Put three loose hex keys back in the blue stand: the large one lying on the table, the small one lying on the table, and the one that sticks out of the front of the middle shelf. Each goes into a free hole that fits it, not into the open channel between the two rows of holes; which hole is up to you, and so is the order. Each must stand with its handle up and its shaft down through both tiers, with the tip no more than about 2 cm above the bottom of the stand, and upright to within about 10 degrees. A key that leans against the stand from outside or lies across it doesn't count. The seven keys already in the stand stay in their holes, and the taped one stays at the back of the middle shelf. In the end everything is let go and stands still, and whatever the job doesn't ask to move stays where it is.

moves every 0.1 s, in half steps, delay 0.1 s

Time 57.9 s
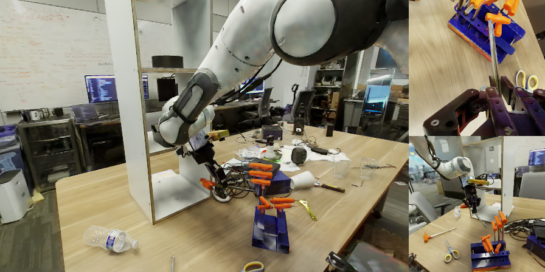C517 R521592410551585490527473408009e549476332

R610404477478528529491
R610410481479522531491
R596424475482516528491
R589436472486512530491
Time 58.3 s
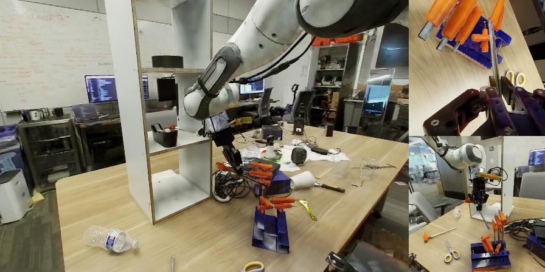C517 R536582414537590477517469406009e560468334

R585446474487508533491
R580454475489506533491
R585460484493502537491
R589466488494500540491
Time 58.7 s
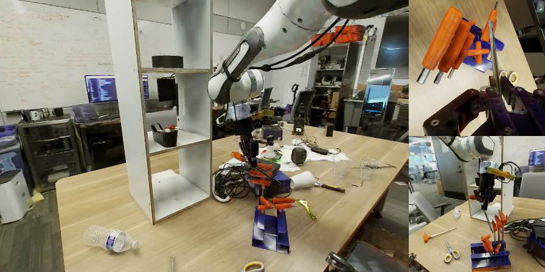C517 R548577416523593470515467407009e570463334

R582470490496500540491
R584474490500498542491
R582478490503496547491
R559480482505494537491
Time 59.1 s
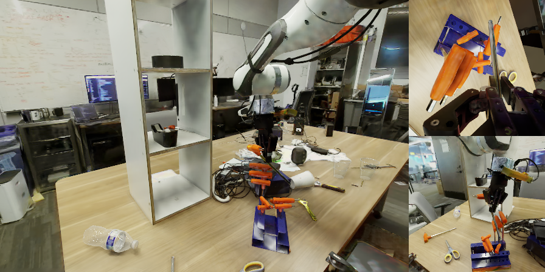C517 R562575420504595470519469407009e578460334

R551486479509492538491
R544492478512488540491
R534502475520484545491
R534510471524482546491
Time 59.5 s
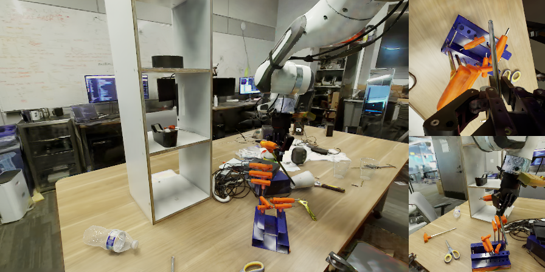C517 R571576423488596475526479406009e585457333

R527516464530480545491
R516520458532478543491
R504522456533478541491
R498524455533480539491
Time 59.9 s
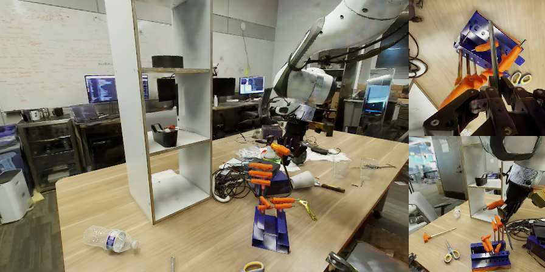C517 R577582423470595488534498406009e590456331

R486526456526482532491
R478528454519484523491
R474514458512488514491
R467512463509490509491
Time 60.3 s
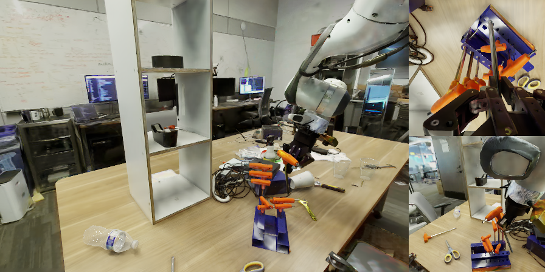C517 R578588421460591495538512408009e592455331

R466512467507492507491
R468512469505492507491
R472512470503492505491
R478508473501492504491
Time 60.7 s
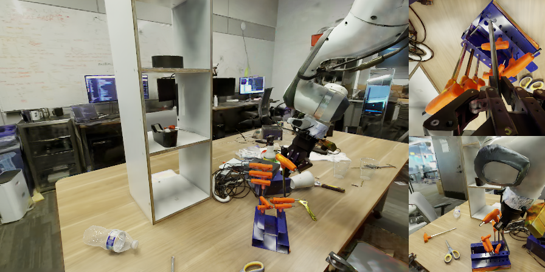C517 R575591420458591497538514409009e591456331

R478508473502492502491
R477508475502494502491
R475508474504494503491
R474508472503494505491
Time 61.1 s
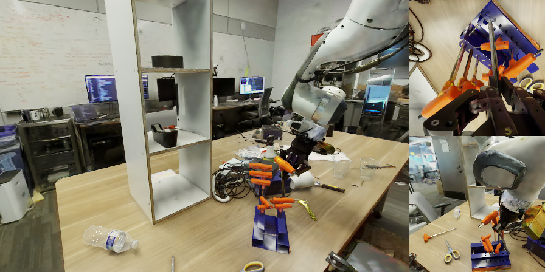C517 R574592419459591497538514409009e590456332

R478504473501492504491
R480498473501492504491
R483494475501492504491
R483492477501494504491
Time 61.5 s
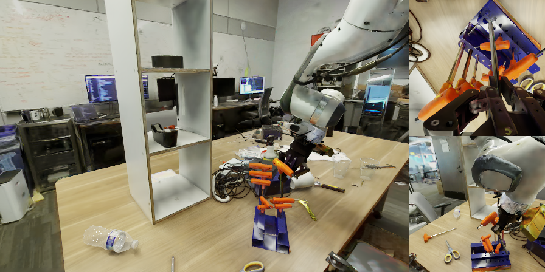C517 R573594419459591497539514409009e589457332

R483492477501494504491
R483492477501494504491
R485490478502494502491
R490488482
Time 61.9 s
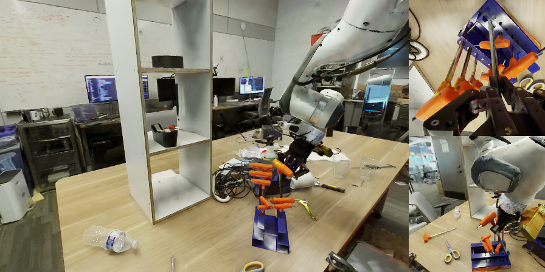C517 R572595417458591495540514410009e590456332

R496486487
R501488492
R503492496
R504496499
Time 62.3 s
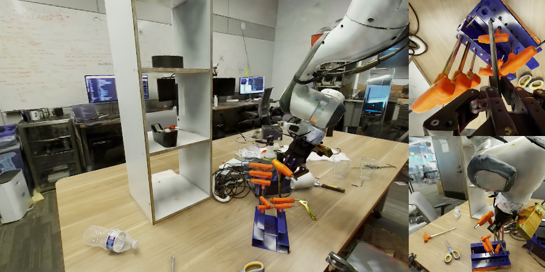C517 R571593416457590496541516410009e590455330

hold
R502504500
R502506500
R502506500
R502506502
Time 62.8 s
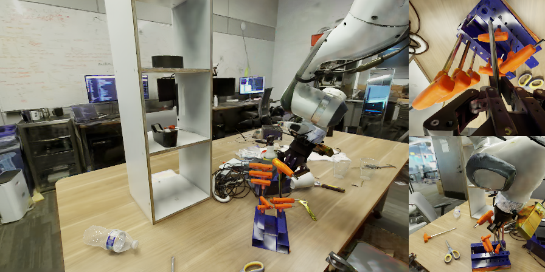C517 R571593416457590496541516410009e591455330

R502504502
R502504502
R502504502
R501504504
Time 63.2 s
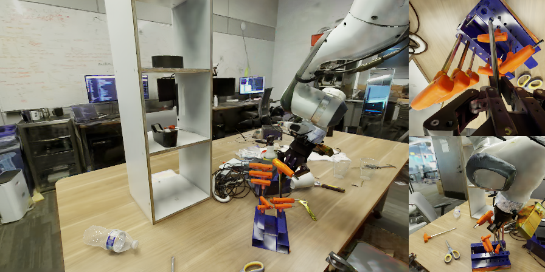C517 R571593415457590496541516410009e591455330

R499504504
R499504504
R499502504
R499502504
R499500504
R499498506
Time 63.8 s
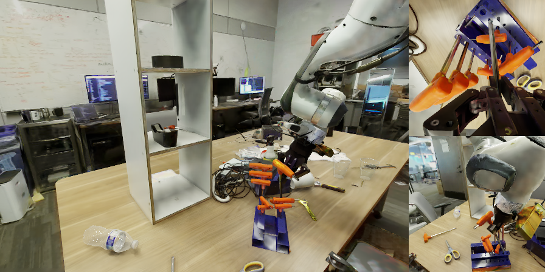C517 R571593415458591496541515410009e591455330

R499498504
hold
hold
hold
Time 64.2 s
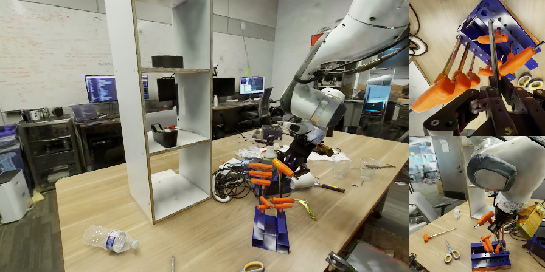C517 R571593416458591496541515410009e591455330

hold
R498504500
R496506499
R494510499
R492510499
R494508501
R494504501
R495502503
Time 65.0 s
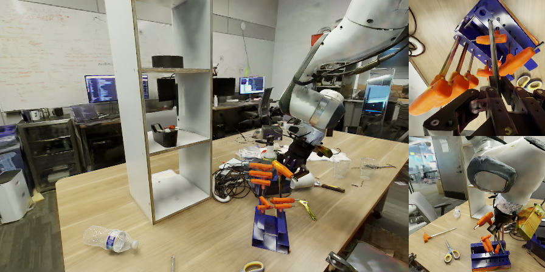C517 R571595415458591495542514410009e590456331

R495500503
R495500503
R497500504
R497500504
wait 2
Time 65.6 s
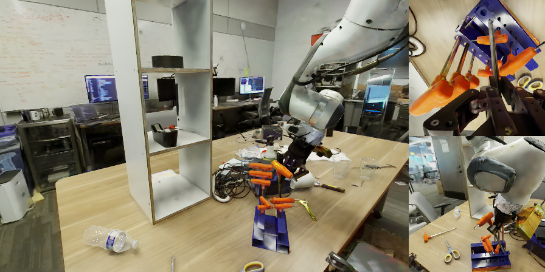C517 R571595416458591496541515410009e590456331

hold
hold
hold
R500502498
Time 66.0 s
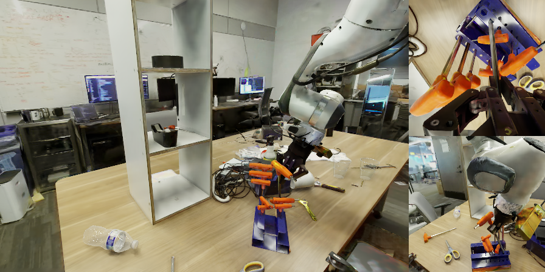C517 R570595416458591496540515410009e590456331

R498504498
R498506498
R498506498
R500506498
R500506498
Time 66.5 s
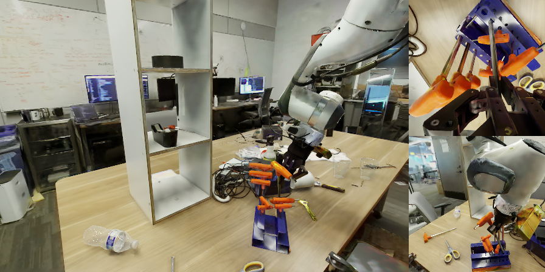C517 R570595416458591496541515410009e590456332

R501506496
R499504496
R499504496
R499504494
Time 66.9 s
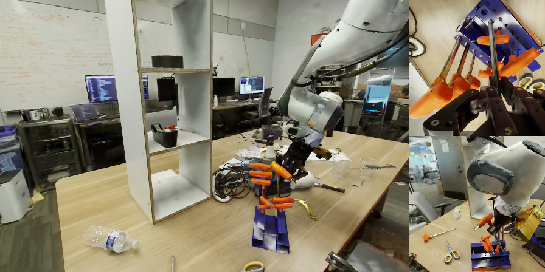C517 R570596416458591496541515410009e589456332

R499504494
R499504492
R499506492
R497506492
R499508492
R499508492
R501510492e510500503
R503512494e509502505
R505512493
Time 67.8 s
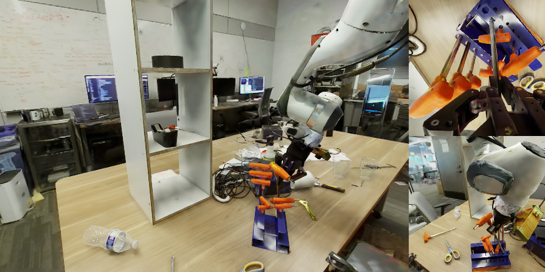C517 R568596416457590496541515410009e589456332

R509510493
R511510495
R513508496
R513508496
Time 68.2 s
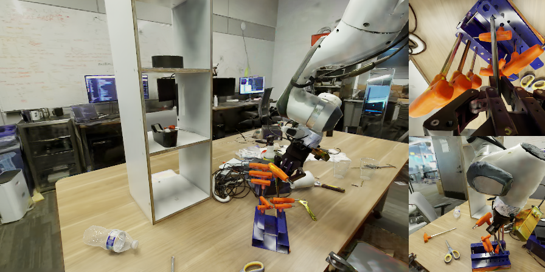C517 R568597416456590496541516410009e590457333

R513508496
R513508496
R513508496
R507502497500500498491
R498498500500500500491
R502494500500498502491
R504490501499498504491
R510490499499494508491
R514488500499492510491
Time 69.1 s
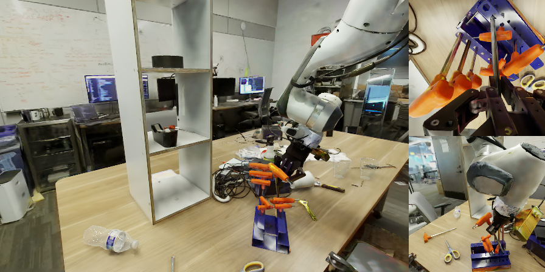C517 R568597416456590496541516410009e591457333

R516488500498492512491
R512490500496492512491
R504492499495494509491
R498494498495494507491
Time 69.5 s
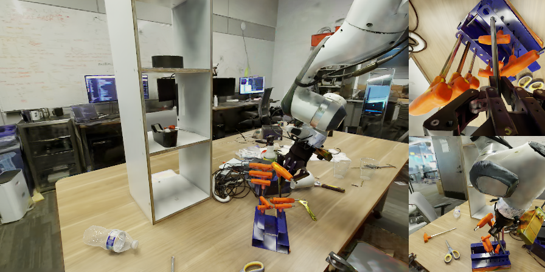C517 R571596416454589495543518412009e592457333

R494496497495496507492
R493496495495496505491
R495496495495498505491
R495496495495498505491
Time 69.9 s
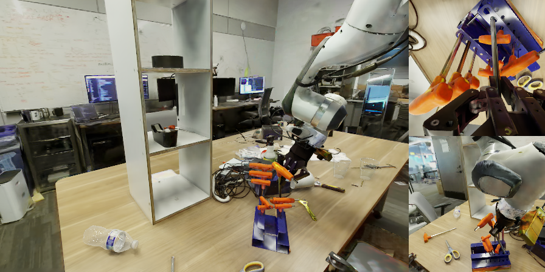C517 R571596416453588494544517412009e592457334

R498496498
R500494500
R502496500
hold
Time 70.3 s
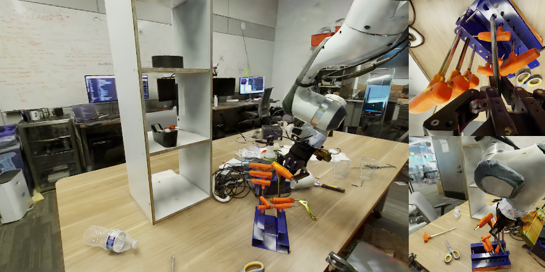C517 R570596416451587492544517412008e592457335

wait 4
R499502496
R499502496
R499502496
R497504493
R497504493
R497506492
R497506492
R495506491
R495506491
R497508492
R497508493e510498499
R497510493e510498499
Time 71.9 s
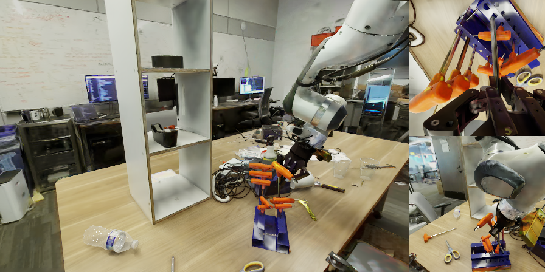C517 R570596416451587492544517412008e592457335

R499510494
R501510494
R501510494
R501510494
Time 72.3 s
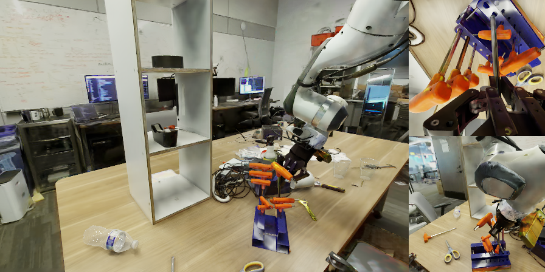C517 R570596415449586492543517412009e593458335

R501510494
R501510494
R501508496
R503506496
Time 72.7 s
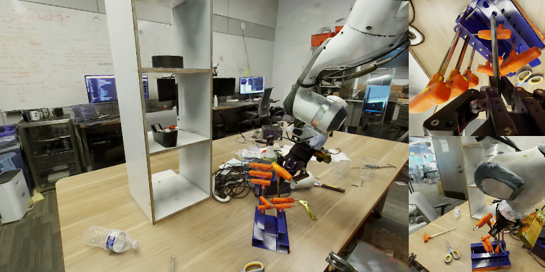C517 R569597415450586492544517412009e593458335

R504502499
R506500501
R506498501
R504498501
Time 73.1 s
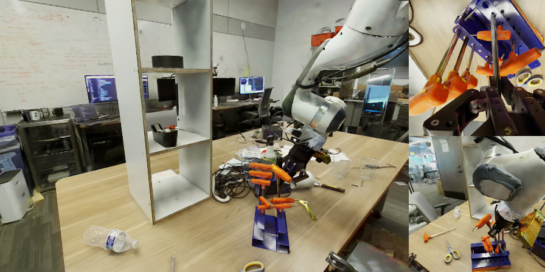C517 R569597415451587492544517412009e593458335

R504498501
R504498501
R504498501
R504498501
R504498501
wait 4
R500500502
R499502504
R501504506496502501491
R503506510493502503491
R506510515489502505491
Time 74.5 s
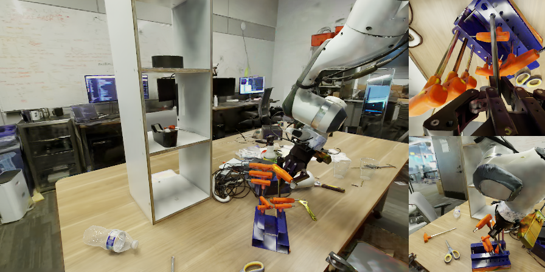C517 R570597415451587492544517412009e593458336

R509512520485500508491
R511516524482500510491
R510520526480500511491
R510526528480500511491e513544566
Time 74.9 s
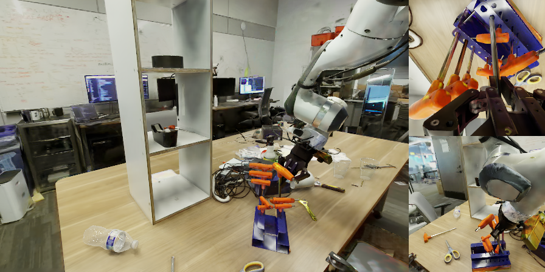C517 R572597416448585489542514410009e594460339

R508526527478498513491e515546567
R505526525478498513491
R501526524478498513491
R499526522478498513491
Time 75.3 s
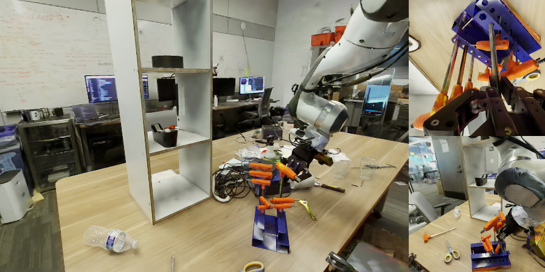C517 R574599419445582483541509409009e596463344

R495526521478498513491
R492520517482498512491
R492520515482496512491
R490518515482496512491
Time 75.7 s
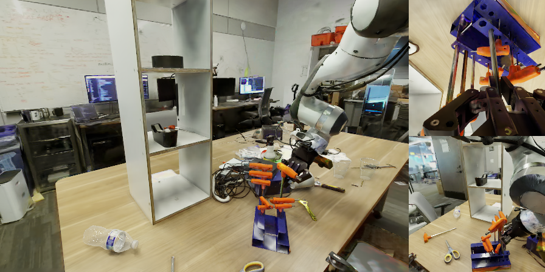C517 R576602421442578478540504408009e597468351

R490516513484496510491e523540540
R490518513484498512491e524542542
R490518513482498514491
R490514511484498514491
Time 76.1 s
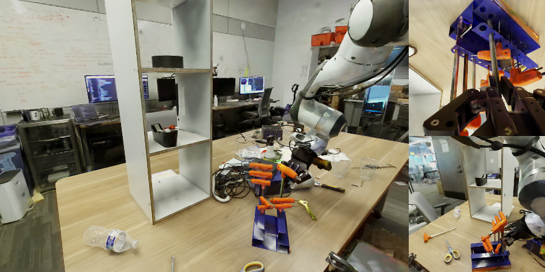C517 R577604423440575474540500408009e599472354

R489512508488496510491
R487510506491496507491
R483506504493496507491
R484502502493496507491
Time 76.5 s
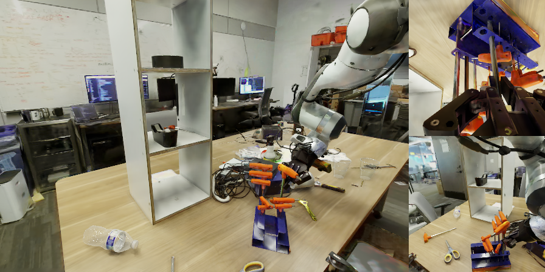C517 R577605424438573472540498408009e601475357

R484502502495496507491
R486502502495498505491
R488502500
R488502500
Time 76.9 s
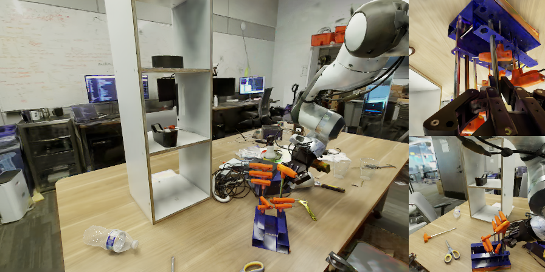C517 R577605424438572470541497409009e601476358

R490500499
R492498499
R496498499
R496496499
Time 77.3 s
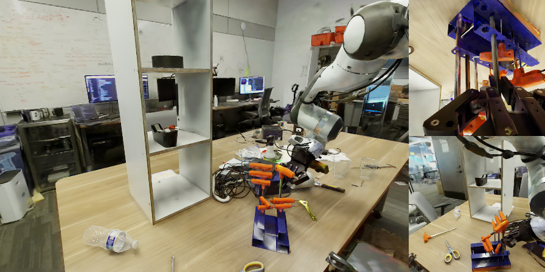C517 R575605424437571468541496409009e601477359

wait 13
R498500498500500498491
R496502499501500496492
R496504497
R498506498
R500510498
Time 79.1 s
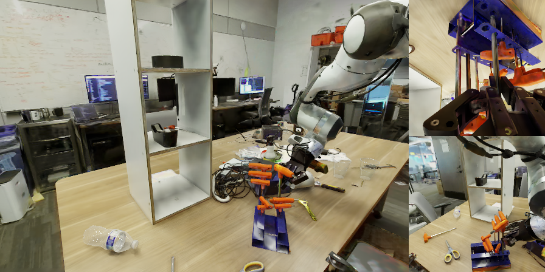C517 R575605424437571469541496409009e601477358

R500512498
R502514498
R502514498
R502516498
R502518498
R502520498e510504503
R502522498e510506503
R502522498
R506522499501498494491
R508522499501498494491
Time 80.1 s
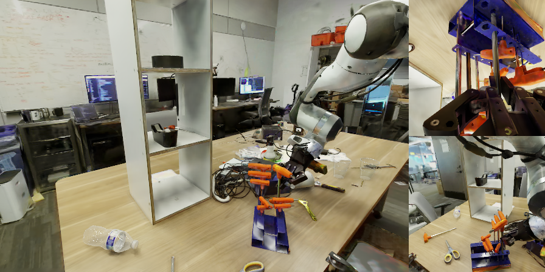C517 R574605424436570469541497409009e601477358

R510522499501498492491
R510520499501498494491
R512516502
R512512502
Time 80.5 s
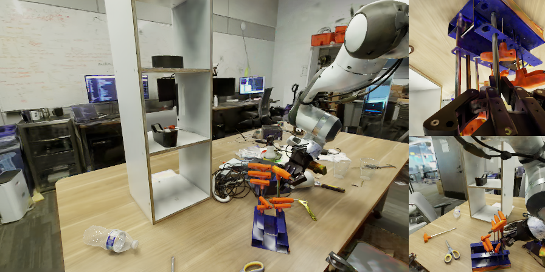C517 R573607424437571469541496409009e602477359

R512508502
R512506502
R508504503
R506502503
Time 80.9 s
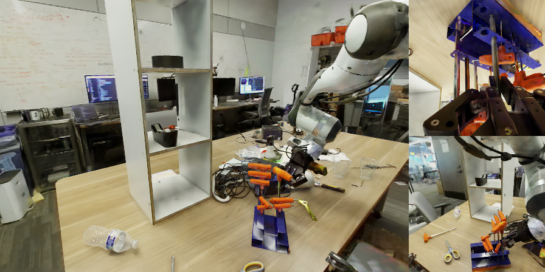C517 R574608423438572469541496409009e602477359

R504502503
R501500504
R501500504
hold
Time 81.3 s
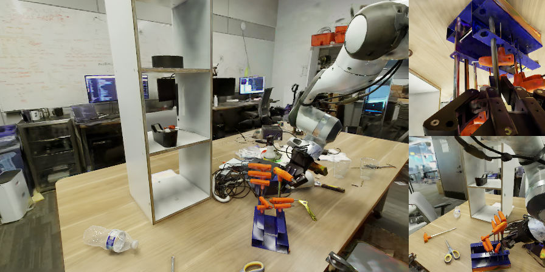C517 R575608423438572469541496409009e602477359

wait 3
R500502500
R500508500
R500514500
R500518500
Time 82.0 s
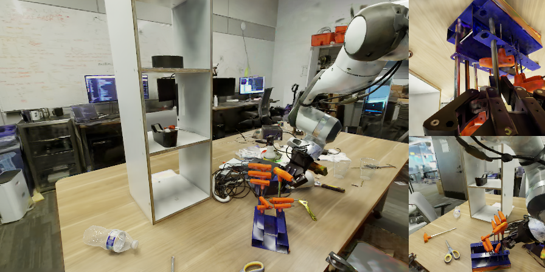C517 R575609424438572468541495409009e602478360

R500518500
R500518500
R500520500
R500518502
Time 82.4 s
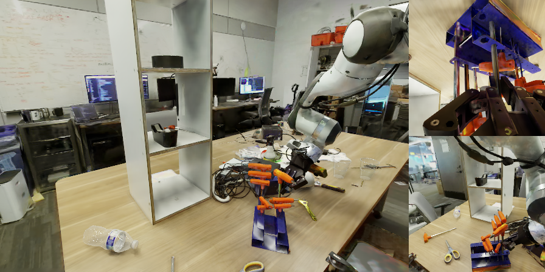C517 R575611424438572468541494409009e602479361

R500516502
R498510502e512502502
R498506502e512500500
R498504500
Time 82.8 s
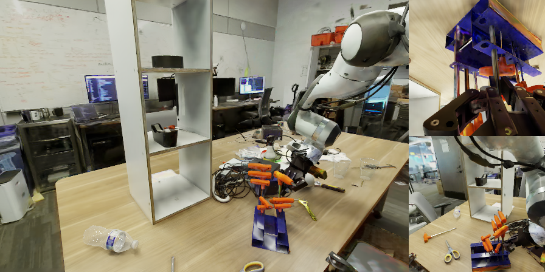C517 R575613424439572468541494409009e602480361

hold
R496502499
R496502499
R496502499
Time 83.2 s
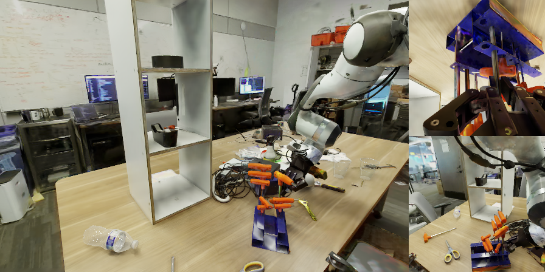C517 R576613424438572468541495409009e603480361

R496500499
hold
hold
hold
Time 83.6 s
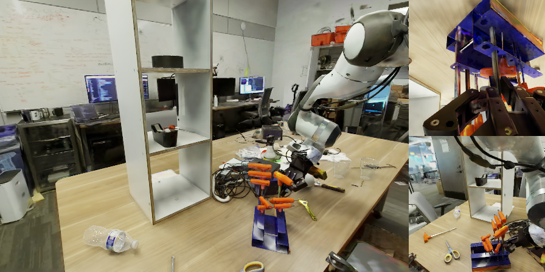C517 R575613424438572468541495409008e604481361

hold
hold
hold
R498496498
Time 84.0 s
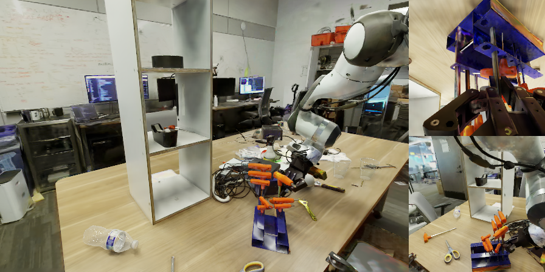C517 R575613424438572468541495409009e604481361

R498496498
R498496498
R498496498
R498496498
R498496498
R498496498
R498496498
R498496500
hold
